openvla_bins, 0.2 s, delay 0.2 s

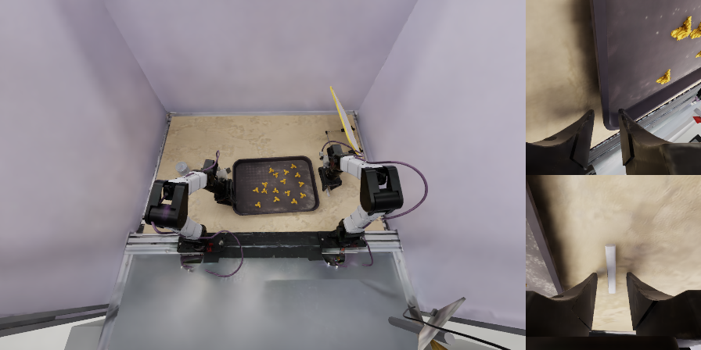R 319 62 1032, -2 35 94, 99 -14 7, 36. L -142 128 989, 52 37 77, 85 -29 -44, 30. Camera 962, 0 -45 -89

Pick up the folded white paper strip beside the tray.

128 128 127 128 128 128 0 128 128 128 128 128 129 0
